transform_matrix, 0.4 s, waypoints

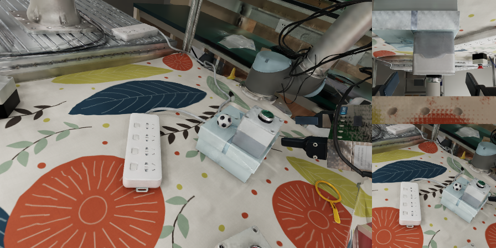R 354 214 155, 10 -86 -50, 99 12 -1, 94. Camera 754 252 368, -65 -46 -61, -69 69 21
matrix: -0.063 0.993 0.100 0.354 0.493 0.118 -0.862 0.214 -0.867 -0.006 -0.498 0.155; gripper: 0.094

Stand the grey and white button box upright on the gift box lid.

matrix: -0.063 0.993 0.099 0.352 0.495 0.118 -0.861 0.228 -0.867 -0.005 -0.499 0.199; gripper: 0.095
